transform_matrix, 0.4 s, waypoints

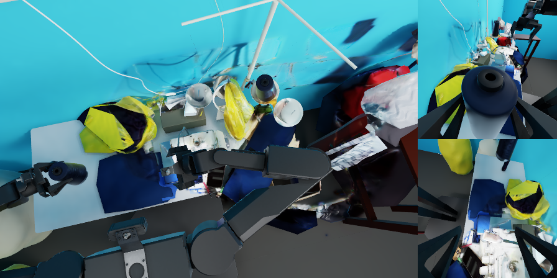R 255 -116 314, 10 66 -75, 99 4 16, 99. L 336 264 310, 31 -91 -29, -95 -31 -2, 68. Camera 118 -213 1192, 24 -6 -97, -22 -97 1
right matrix: -0.133 0.987 0.095 0.255 0.753 0.038 0.657 -0.116 0.645 0.159 -0.748 0.314; gripper: 0.099
left matrix: 0.072 -0.950 0.305 0.336 -0.278 -0.313 -0.908 0.264 0.958 -0.019 -0.286 0.310; gripper: 0.068

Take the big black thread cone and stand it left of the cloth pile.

right matrix: -0.332 0.943 -0.010 0.220 0.880 0.313 0.358 -0.180 0.341 0.110 -0.934 0.294; gripper: 0.100
left matrix: 0.095 -0.880 0.466 0.293 -0.268 -0.473 -0.839 0.346 0.959 -0.045 -0.280 0.240; gripper: 0.027
